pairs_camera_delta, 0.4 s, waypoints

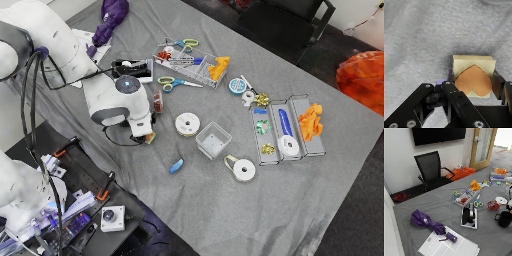R -181 29 1060, 0 45 89, 51 -77 38, 49. Camera 985, 0 -45 -89

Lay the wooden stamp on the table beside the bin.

position x=+6 y=+2 z=+9 rotation rx=-0.4 ry=+0.0 rz=+0.0 grip=-40
